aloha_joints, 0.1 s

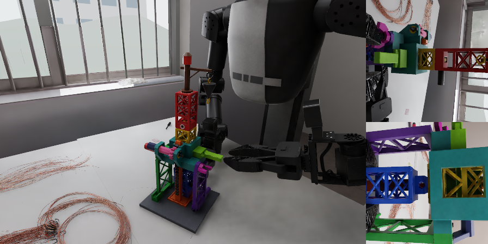R joints 9 -19 47 -84 -5 -26 -24, 376 9 60, 92 38 -9, 38 -92 0, 44. L joints 5 80 -43 -115 45 -25 -21, 321 130 189, 36 -90 -24, -93 -38 1, 36. Camera 712 435 479, -57 -73 -38, -79 61 1
[0.088, 1.393, -0.745, -2.010, 0.789, -0.439, -0.375, 0.39, 0.163, -0.339, 0.823, -1.465, -0.086, -0.461, -0.420, 0.47]

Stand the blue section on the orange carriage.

[0.088, 1.393, -0.745, -2.010, 0.789, -0.439, -0.375, 0.39, 0.166, -0.340, 0.824, -1.454, -0.085, -0.467, -0.420, 0.43]
